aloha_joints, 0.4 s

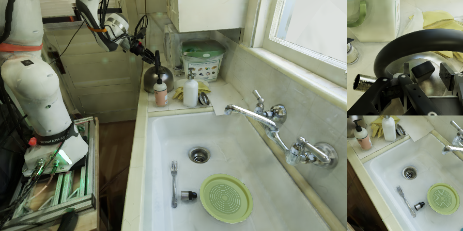R joints 30 15 23 -123 -77 127 -52, 485 391 165, 72 -22 -65, -32 -95 -4, 47. Camera 245 -604 509, 25 77 -58, 94 -34 -5
[0.524, 0.270, 0.394, -2.151, -1.343, 2.225, -0.912, 0.54]

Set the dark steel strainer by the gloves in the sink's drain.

[0.526, 0.263, 0.400, -2.152, -1.337, 2.221, -0.912, 0.53]
